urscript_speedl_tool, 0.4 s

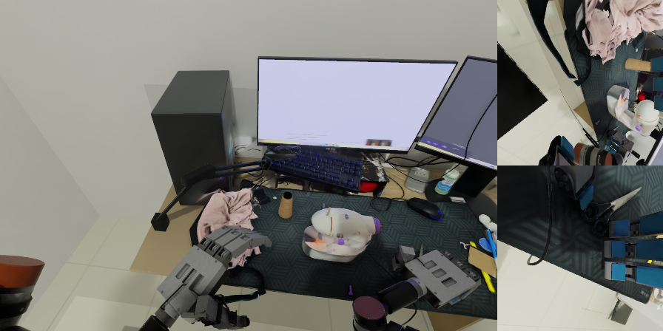R 501 728 306, 11 99 0, -97 11 21, 35, tips -98 -62 138, -104 -119 139, -71 -123 129, -45 -140 126. L -22 589 216, 42 91 0, 10 -5 99, 145, tips -105 36 147, -158 206 126, -127 222 126, -95 235 127. Base. Camera 743, -1 66 75, 100 1 0

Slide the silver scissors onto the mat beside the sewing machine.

speedl(in_tool([-0.007, 0.008, -0.001, -0.01, -0.02, -0.14]), a=5) # right
rq_move(192) # right
set_thumb([0.000, 0.000, 0.000]) # right
set_index([0.000, 0.000, 0.000]) # right
set_middle([0.000, 0.000, 0.000]) # right
set_ring([0.000, 0.000, 0.000]) # right
speedl(in_tool([0.000, 0.000, 0.000, 0.00, 0.00, 0.00]), a=5) # left
rq_move(1) # left
set_thumb([0.000, 0.000, 0.000]) # left
set_index([0.000, 0.000, 0.000]) # left
set_middle([0.000, 0.000, 0.000]) # left
set_ring([0.000, 0.000, 0.000]) # left
set_base([0.000, 0.000, 0.000])
